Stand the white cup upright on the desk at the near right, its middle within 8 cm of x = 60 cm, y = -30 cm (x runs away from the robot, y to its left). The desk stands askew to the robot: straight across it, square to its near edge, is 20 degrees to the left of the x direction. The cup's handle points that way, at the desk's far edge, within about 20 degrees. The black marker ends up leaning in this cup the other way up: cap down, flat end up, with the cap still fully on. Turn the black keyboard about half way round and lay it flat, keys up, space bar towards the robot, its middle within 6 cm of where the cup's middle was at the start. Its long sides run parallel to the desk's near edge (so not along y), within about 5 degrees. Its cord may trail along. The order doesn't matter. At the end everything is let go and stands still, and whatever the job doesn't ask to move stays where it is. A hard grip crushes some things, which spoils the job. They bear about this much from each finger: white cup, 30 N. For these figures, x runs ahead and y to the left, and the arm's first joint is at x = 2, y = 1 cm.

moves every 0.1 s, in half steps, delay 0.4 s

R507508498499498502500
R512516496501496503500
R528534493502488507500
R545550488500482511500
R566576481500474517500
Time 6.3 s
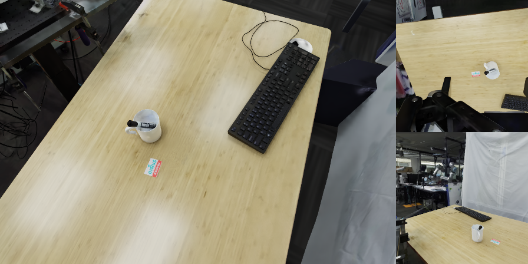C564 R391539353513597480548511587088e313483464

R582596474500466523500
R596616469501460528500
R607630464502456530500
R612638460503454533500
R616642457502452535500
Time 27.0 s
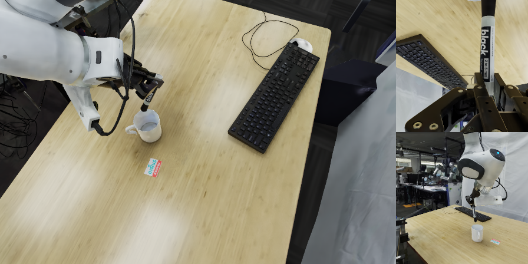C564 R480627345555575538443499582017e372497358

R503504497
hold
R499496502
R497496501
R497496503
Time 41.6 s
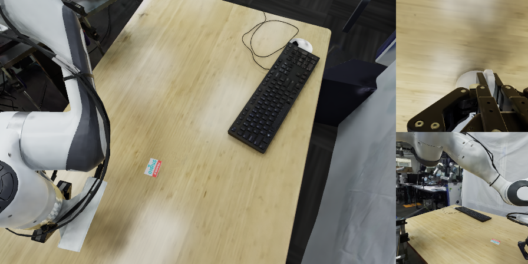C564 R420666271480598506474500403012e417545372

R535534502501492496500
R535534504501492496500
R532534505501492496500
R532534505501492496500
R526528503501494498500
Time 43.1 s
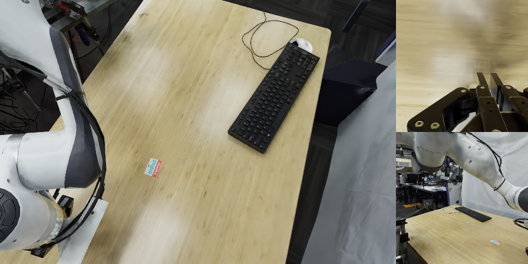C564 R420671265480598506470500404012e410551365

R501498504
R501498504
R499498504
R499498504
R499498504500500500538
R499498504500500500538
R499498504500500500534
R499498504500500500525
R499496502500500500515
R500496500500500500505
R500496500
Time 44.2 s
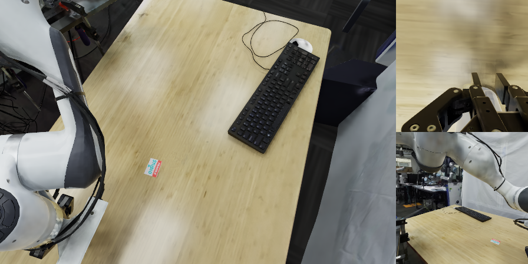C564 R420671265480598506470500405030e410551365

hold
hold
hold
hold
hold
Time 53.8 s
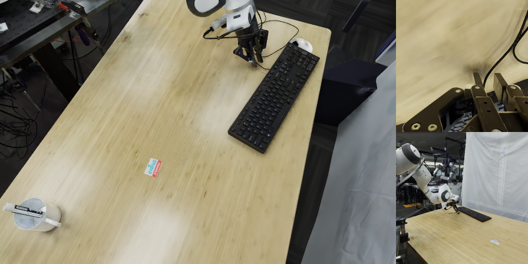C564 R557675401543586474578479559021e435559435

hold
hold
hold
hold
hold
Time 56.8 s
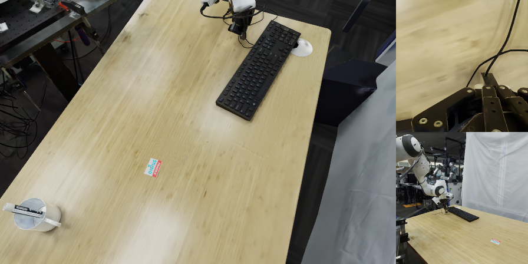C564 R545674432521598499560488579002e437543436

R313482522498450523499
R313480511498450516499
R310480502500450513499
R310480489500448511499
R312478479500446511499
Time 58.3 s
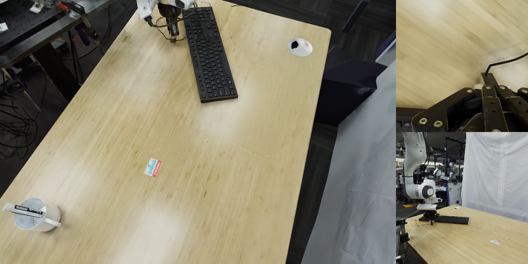C564 R479675427498600500472499596002e431510424

R381482400510458514499
R385482399510460512499
R393482397511462510499
R398482395512464509499
R403482393512466507499
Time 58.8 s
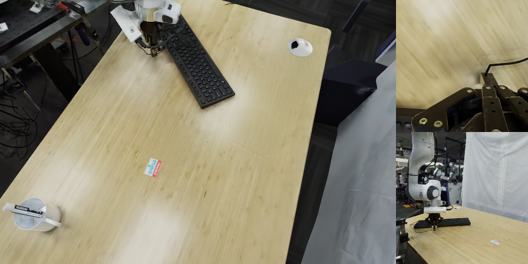C564 R463675409490600502444493583002e428507408

R407482392511466504499
R412482390510464502499
R416482391508464501499
R424484392506464500499
R433484391505464498499
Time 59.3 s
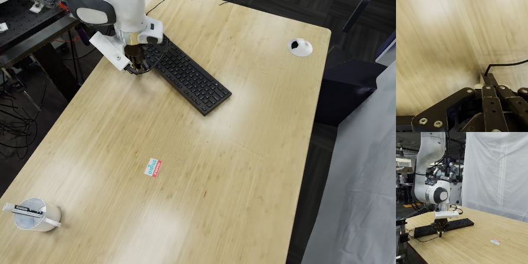C564 R451675389488599506428487568002e421507390

R443486386503464497499
R449488382501464496499
R456490380499462496499
R463494380498462495499
R473500382496460494499
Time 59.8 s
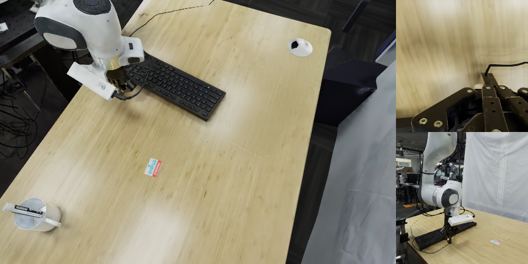C564 R442674368492599508415489551002e409506374

R481504382496456494499
R495508385495452496499
R507508386495448496499
R522510387496450499499
R532510388497452501499
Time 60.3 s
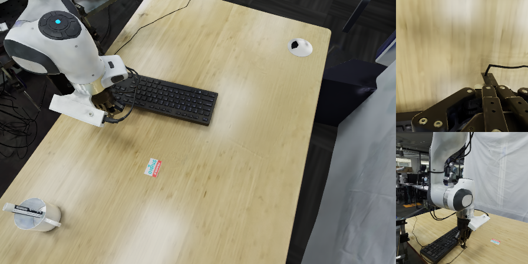C564 R437672344498600504405497532002e397507363

R544512390499462502499
R553512394501470503499
R564514400501478503499
R572516407504486501499
R582518415502490501499
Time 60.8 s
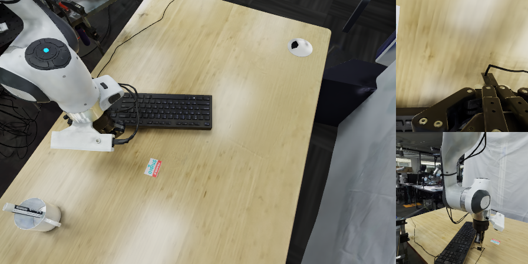C564 R442672323501600500400501504002e388513356

R589518419501492498499
R594518423496492494499
R599520425491490490499
R604520436487490489499
R606520443486490486499
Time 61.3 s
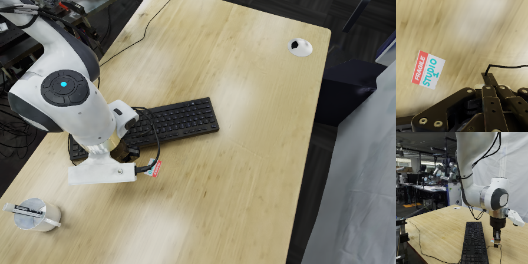C564 R454671304501600498400501493002e387523352

R602518452486490486499
R599516457486490486499
R589514464486490486499
R583514470486490486499
R571514479486490486499
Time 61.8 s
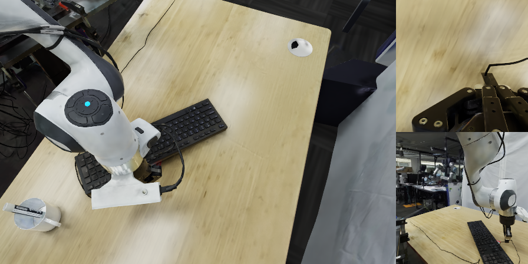C564 R470672290508599490401507490002e392535353

R561512484488492487499
R548512490489492490499
R538508495490492492499
R530506498492492497499
R525506503494492498499
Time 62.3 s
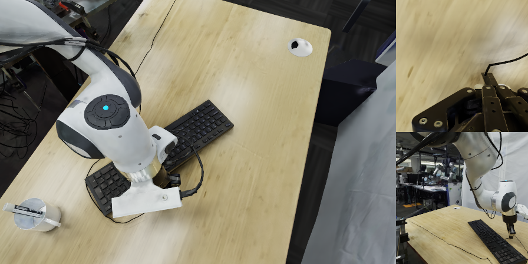C564 R483673284516597483402514486002e397544355

R522504504496494501499
R519504505496494501499
R517506506496494501499
R517506506496494501499
R514504507498494499499
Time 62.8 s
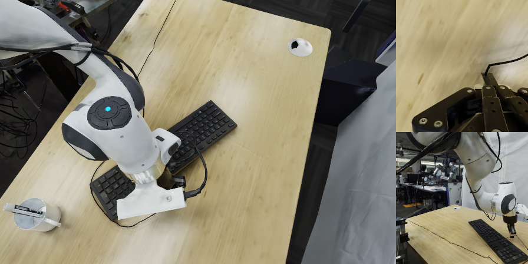C564 R486673282520596480403517485002e398548356

R511504504
R506502502
hold
hold
hold
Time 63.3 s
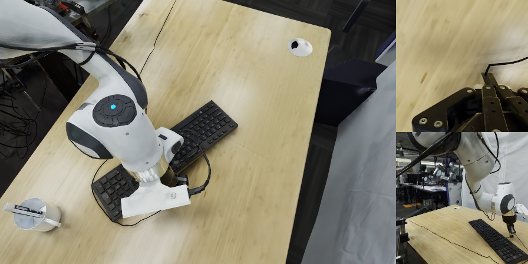C564 R488674282520596479403516483002e399549357

hold
hold
R499500502500500500539
R499500502500500500539
R499500504500500500535
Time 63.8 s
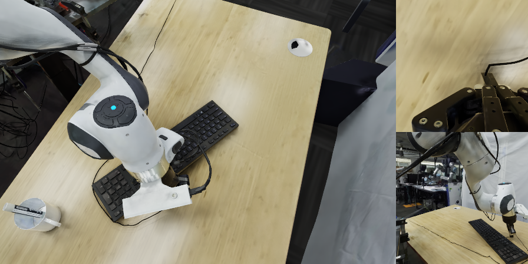C564 R488674282520596479403517482002e399549357

R494504504501500503525
R494504504501500503516
R492504504501500503506
R492504504
R492502504
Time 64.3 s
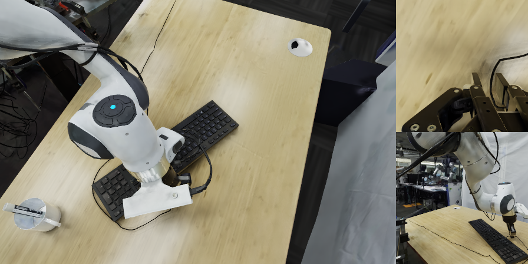C564 R489673282522595479403518482029e399549357

R493502502
R493500502
R495500502
R495500502
R497498503
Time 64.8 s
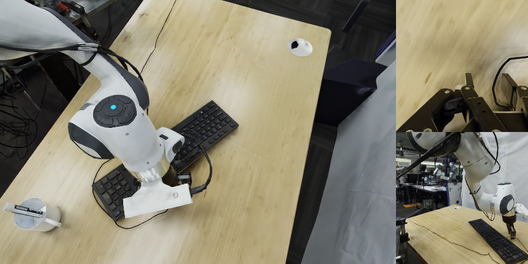C564 R489674282521595479403518482040e399549357

R497490501
R499482502
R499458502
R499436502
R506424513501494503500
R508420524502490505500
R525442549506476513500
R543466571507462515500
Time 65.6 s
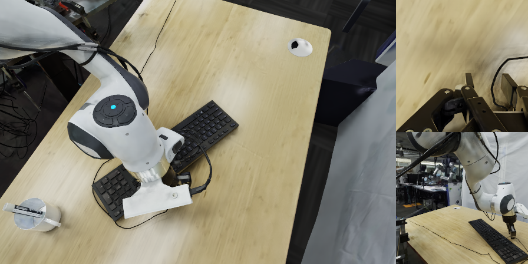C564 R489673282521595479403517481040e400548357

R563496591508446520500
R577518598507438522500
R583530589505440521500
R587540576505446517500
R576548553503460510500
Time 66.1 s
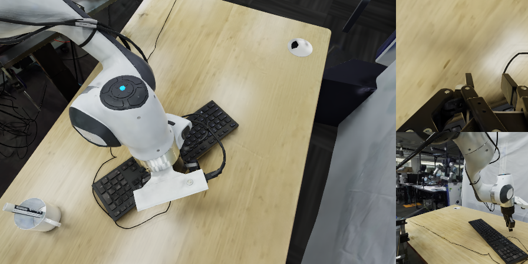C564 R494663288518597483406512469040e401541358

R566552536501472504500
R549550522501486498500
R538546514501494496500
R529534513
R525524513
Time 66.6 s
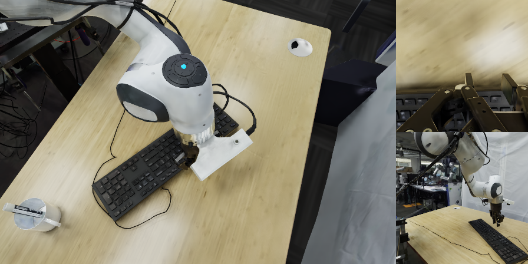C564 R508668307509599492421502439040e410548365

R523514519503502499500
R522506523504502501500
R516502525506502502500
R514502526506502502500
R506504524506500502500
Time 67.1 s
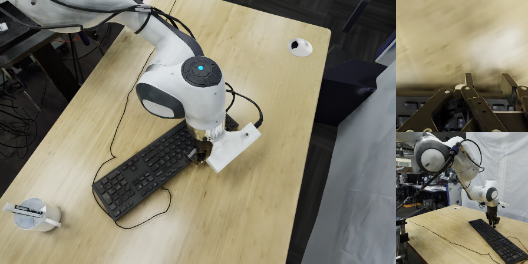C564 R513675313508599493425501434040e414558371

R501506526507500505500
R495508530508498507500
R489508536510494508500
R486508539510492508500
R482510543512490509500
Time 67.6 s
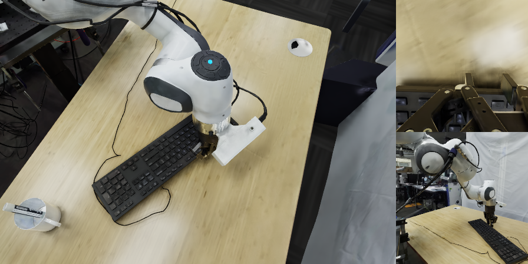C564 R515675317506600494425500433040e416559373

R477508545511490510500
R473508550513490511500
R469506550512488513500
R466506552512488513500
R465504549511488510500
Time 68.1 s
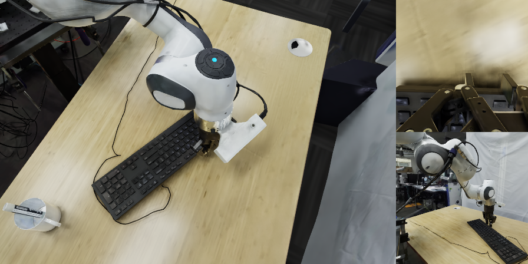C564 R515675320504600496427500431040e417558374

R464502547511488510500
R463500544509488510500e481464470
R462500541510488508500e478464467
R460498539510488508500
R459496536508490507500
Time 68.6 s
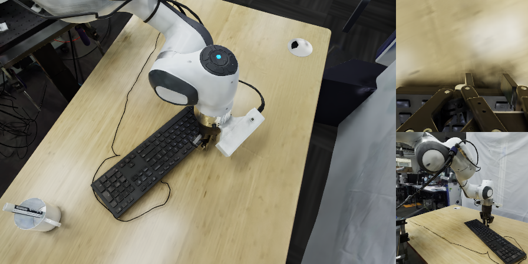C564 R513676325499600499432498427040e417556373

R459496536508488507500
R459496536505486508500
R460494534506486506500
R460494534506486506500
R461492533506486506500e471470468
